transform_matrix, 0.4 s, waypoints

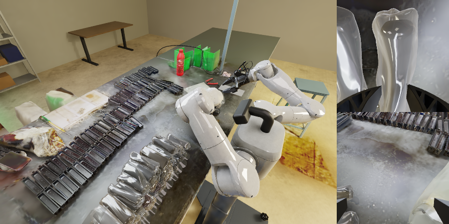R 254 -422 231, 76 28 -59, 36 -93 1, 89. L 290 -216 74, 20 -27 -94, 81 58 0, 36. Camera 30 562 819, 44 -62 -65, -82 -57 0
right matrix: 0.549 0.356 0.756 0.254 0.213 -0.935 0.284 -0.422 0.808 0.005 -0.589 0.231; gripper: 0.089
left matrix: -0.547 0.813 0.200 0.290 0.766 0.582 -0.273 -0.216 -0.338 0.004 -0.941 0.074; gripper: 0.036

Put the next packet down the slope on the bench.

left matrix: -0.540 0.818 0.198 0.288 0.767 0.575 -0.285 -0.220 -0.347 -0.002 -0.938 0.067; gripper: 0.000
